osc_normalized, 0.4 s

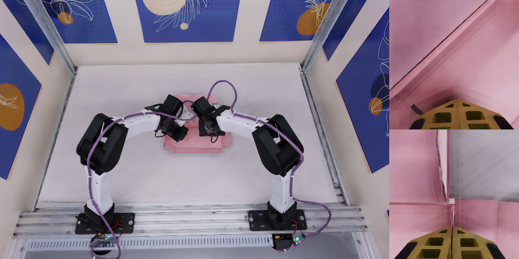R 363 -85 32, 39 -2 -92, -3 -100 1, 1. L 352 35 15, 19 -38 -91, -69 -71 15, 0. Camera -179 -11 955, 51 -1 -86, -2 -100 0

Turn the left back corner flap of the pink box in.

[-0.002, -0.004, -0.003, 0.000, 0.000, 0.000, 0.67, 0.000, 0.000, 0.000, 0.000, 0.000, 0.000, 1.00]
